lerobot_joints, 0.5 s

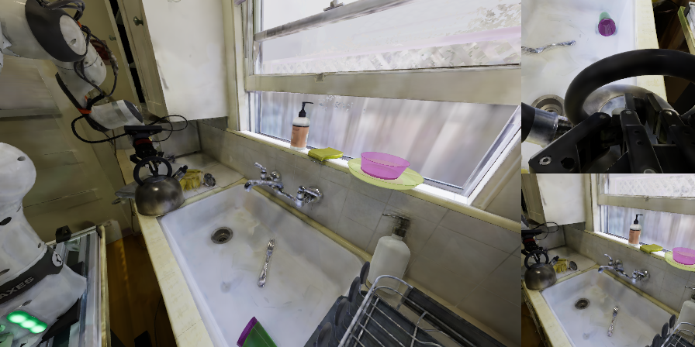R joints 54 34 9 -101 -29 79 -26, 306 320 181, 2 -85 -52, -99 -9 12, 16. Camera 238 -462 500, 58 67 -46, 76 -65 1
{"j1.pos": 54.2, "j2.pos": 33.6, "j3.pos": 8.5, "j4.pos": -101.0, "j5.pos": -29.0, "j6.pos": 79.1, "j7.pos": -25.7, "grip.pos": 18}

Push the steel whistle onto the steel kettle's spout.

{"j1.pos": 54.3, "j2.pos": 33.7, "j3.pos": 8.5, "j4.pos": -100.8, "j5.pos": -28.9, "j6.pos": 78.9, "j7.pos": -25.8, "grip.pos": 36}
